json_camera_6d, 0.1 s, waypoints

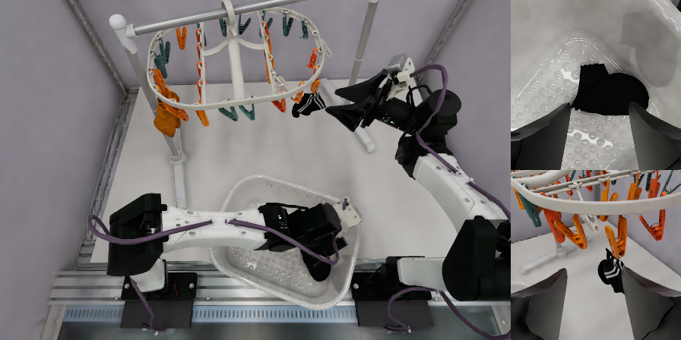R 190 -161 671, -88 -46 13, 47 -77 44, 53. L 163 184 754, 62 18 76, 40 76 -51, 59. Camera 856, -4 -49 -87
{"right": {"position": [0.190, -0.161, 0.671], "rotation": [0.101, -0.450, -0.887, 0.467, -0.766, 0.442], "gripper": 0.053}, "left": {"position": [0.163, 0.184, 0.754], "rotation": [0.676, -0.618, -0.401, 0.398, 0.764, -0.507], "gripper": 0.059}}

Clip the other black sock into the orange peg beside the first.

{"right": {"position": [0.198, -0.171, 0.673], "rotation": [0.101, -0.417, -0.903, 0.525, -0.749, 0.405], "gripper": 0.052}, "left": {"position": [0.173, 0.190, 0.778], "rotation": [0.698, -0.603, -0.386, 0.416, 0.780, -0.467], "gripper": 0.060}}
